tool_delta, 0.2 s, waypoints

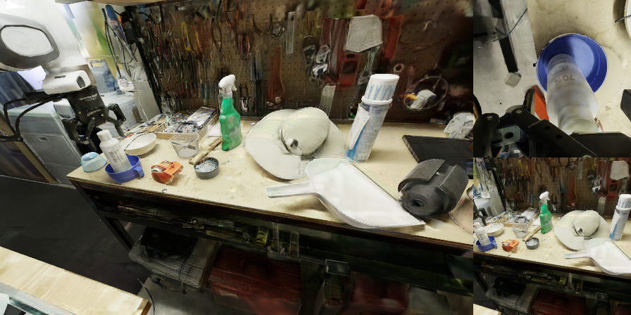R -421 246 487, 0 100 0, 43 0 90, 88. Camera 378, -4 56 83, 100 8 0

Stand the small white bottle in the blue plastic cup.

R500500469500500500499
